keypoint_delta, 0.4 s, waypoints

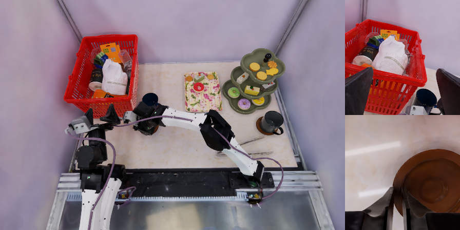R -177 907 409, -54 84 9, 17 1 99, 11. L -297 608 375, -15 -31 94, 97 -25 8, 86. Camera 954, -3 87 49, 100 4 0

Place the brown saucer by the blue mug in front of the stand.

R509474495498498517495497495 L500500500500500500500500500
